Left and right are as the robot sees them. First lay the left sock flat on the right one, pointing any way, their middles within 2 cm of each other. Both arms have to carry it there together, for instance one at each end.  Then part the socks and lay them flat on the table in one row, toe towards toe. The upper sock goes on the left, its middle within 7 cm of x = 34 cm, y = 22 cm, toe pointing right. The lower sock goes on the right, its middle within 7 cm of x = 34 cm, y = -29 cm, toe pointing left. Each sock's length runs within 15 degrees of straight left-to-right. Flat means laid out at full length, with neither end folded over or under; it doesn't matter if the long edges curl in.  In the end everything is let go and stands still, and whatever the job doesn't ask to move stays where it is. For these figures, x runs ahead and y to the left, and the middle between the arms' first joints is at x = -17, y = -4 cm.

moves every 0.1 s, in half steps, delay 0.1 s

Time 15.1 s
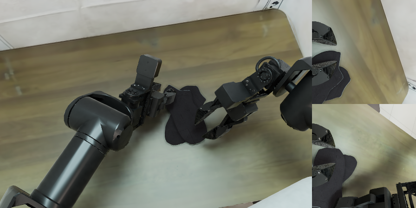C567 R528707318447582479454492588033e613639263 L506717355537571561589491456033e447645245

L507510497e495494505
L504508501
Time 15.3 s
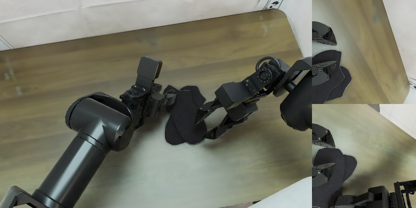C567 R528707318447582479454492588033e613639263 L507718354538571560589491455033e447645245

L500510500
L500512498
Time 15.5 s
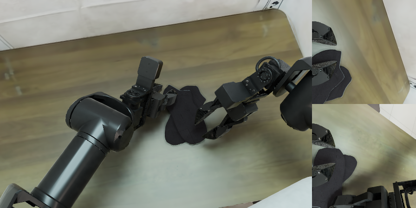C567 R528707318447582479454492588033e613639263 L507719355538570560589491455033e447644246

L504508499500500500467
L505506497500500500467
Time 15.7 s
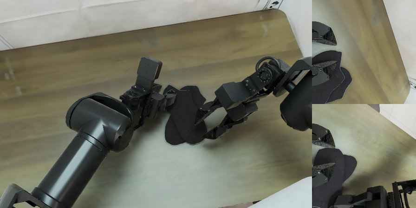C567 R528707318447582479454492588033e613639263 L507719355538570560589491455029e447644246

L501508494500500500476
L501508494500500500492
